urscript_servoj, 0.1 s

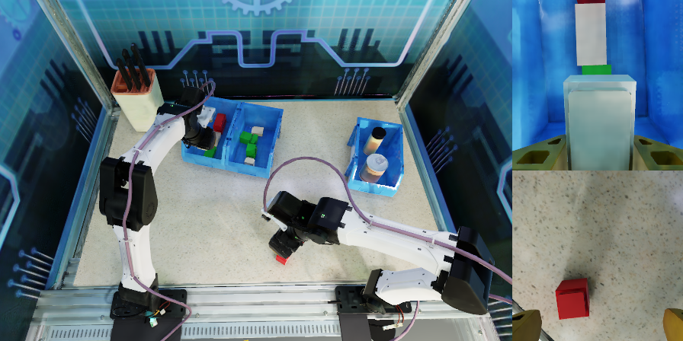R joints 60 77 56 -51 5 8, 154 -69 122, 23 22 -95, 77 -64 4, 74. L joints -15 118 101 -51 1 1, 467 175 120, 35 -11 -93, -30 -95 0, 31. Camera -118 22 918, 51 -2 -86, -2 -100 1
servoj([1.0459, 1.3398, 0.9786, -0.8967, 0.0865, 0.1434]) # right
rq_move(61) # right
servoj([-0.2622, 2.0579, 1.7629, -0.8823, 0.0231, 0.0243]) # left
rq_move(173) # left

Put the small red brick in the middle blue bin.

servoj([1.0911, 1.2954, 0.8924, -0.8909, 0.0424, 0.1394]) # right
servoj([-0.2614, 2.1064, 1.8832, -0.9231, 0.0064, -0.0079]) # left
rq_move(255) # left
